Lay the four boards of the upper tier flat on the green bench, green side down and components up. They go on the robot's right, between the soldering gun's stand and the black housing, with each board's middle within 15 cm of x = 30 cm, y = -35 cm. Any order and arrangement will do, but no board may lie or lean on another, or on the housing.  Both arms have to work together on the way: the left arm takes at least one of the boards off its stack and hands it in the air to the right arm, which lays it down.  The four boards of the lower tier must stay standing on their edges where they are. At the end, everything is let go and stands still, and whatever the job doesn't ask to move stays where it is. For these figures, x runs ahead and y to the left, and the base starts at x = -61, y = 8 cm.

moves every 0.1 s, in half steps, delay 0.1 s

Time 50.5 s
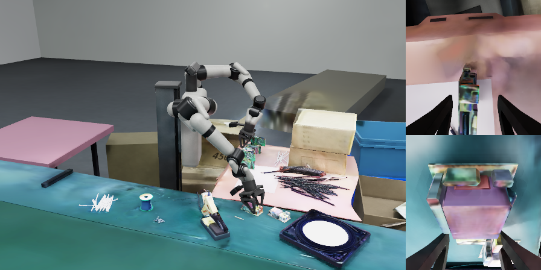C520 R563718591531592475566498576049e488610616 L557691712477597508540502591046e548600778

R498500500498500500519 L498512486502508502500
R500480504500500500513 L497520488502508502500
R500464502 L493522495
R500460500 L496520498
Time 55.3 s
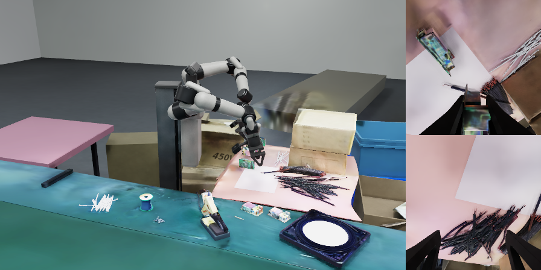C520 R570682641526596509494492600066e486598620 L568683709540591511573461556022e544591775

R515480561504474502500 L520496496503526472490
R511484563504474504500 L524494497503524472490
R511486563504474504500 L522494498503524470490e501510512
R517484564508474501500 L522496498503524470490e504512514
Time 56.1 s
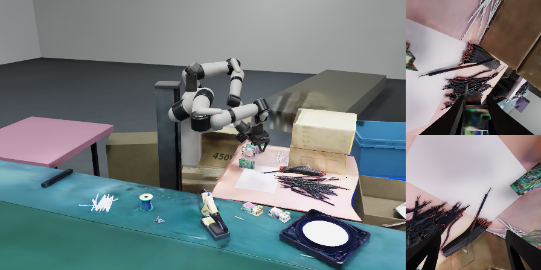C520 R572674665514597522459485590066e502623616 L576682706574566492566429526022e544594778

R519468562506474497500 L520496496501526472490
R519472562504474500500 L518498498503524473490
R517472562504474500500 L515498494501524474490
R519468560504474498500 L515498494501524474490
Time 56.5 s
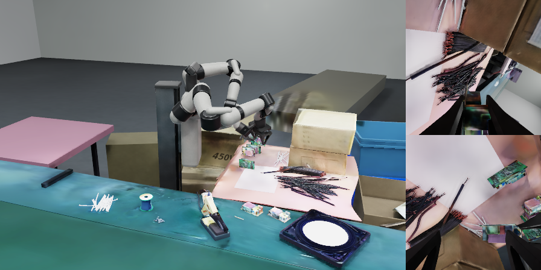C520 R574670678507596528443481580066e512623621 L580681706584549478553416513022e544595779

R516478536502484498500 L508500497500516486490
R512490535502488500500 L508498497500514486490
R512496535502488500500 L513496494502518480490
R510496537502486500500 L512500499502516484490
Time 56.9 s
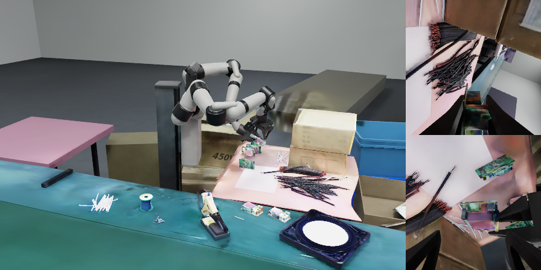C520 R576666686503595530434479572066e518619625 L582681705586539467543410506022e544595779

R509504523500492498500 L512494497500512486490e492482483
R508514515 L508494495501510488490e492478479
R507518511 L508494495501508488490
R511514513 L507490491499508490490
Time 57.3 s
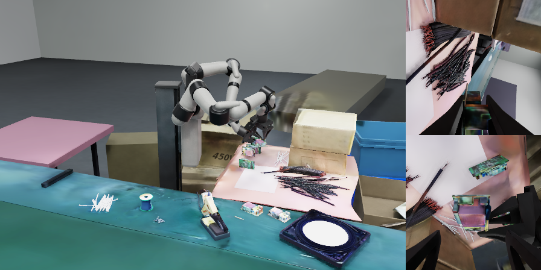C520 R576668690500595530430478568066e521619627 L584681705586532461535407502022e543594777

R511512511502500498500e501484506 L506494495501506492490
R509512509e499478506 L506496497501506494490e494484481
R511504507 L506496497499506494490e494482479
R515502506 L506492497499506492490
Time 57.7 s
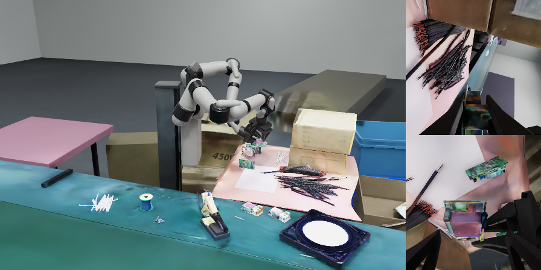C520 R575671692499595531430477567066e521618628 L584681704586529458532405500022e542593776

R513506505 L504494496499504492490
R510504503 L504496496
R510502503e498488504 L502496498e497492490
R510502503e498488504 Le495492492
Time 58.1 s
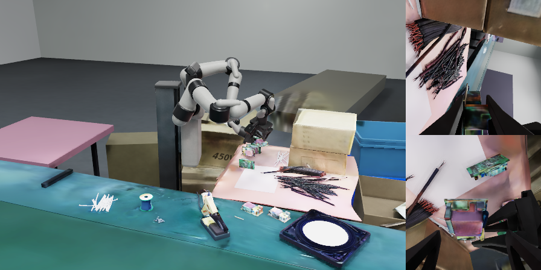C520 R576672692500595531430478568066e521617628 L585680704586526456529404500022e542591774

R510496503
R510496501
R504500502
hold
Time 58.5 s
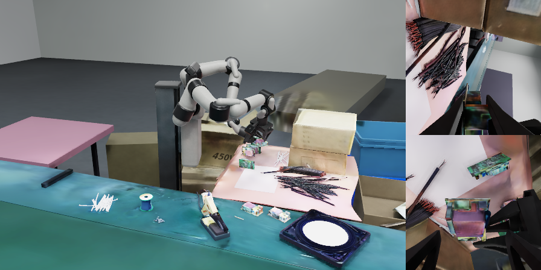C520 R576672692500595531430478568066e521616628 L585680704586525455528404500022e542591773

hold
hold
hold
hold
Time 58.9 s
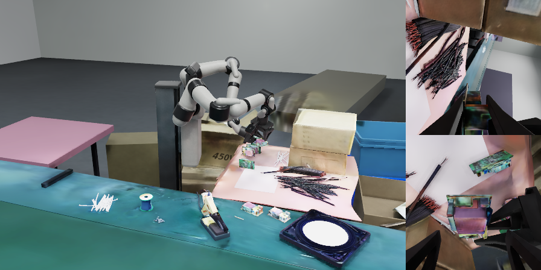C520 R577671692502595531430479568066e521616628 L585680704586525455528404500022e542591773

hold
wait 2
R500512502
R502520502
R500524504
